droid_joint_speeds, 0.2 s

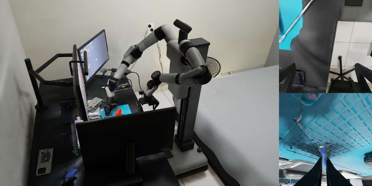R joints -54 10 -75 -53 -116 -30 3, 543 -16 13, 38 32 -87, -65 76 0, 6. L joints -54 74 -74 -141 -6 58 -56, 310 187 135, 1 1 -100, -100 -3 -1, 89. Camera 765 1258 1070, -29 -77 -56, -94 35 0

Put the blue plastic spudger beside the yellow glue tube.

[-0.01, 0.00, 0.01, 0.02, 0.02, -0.02, 0.01, 1.00, 0.00, 0.00, 0.00, 0.00, 0.00, 0.00, 0.00, 0.01]
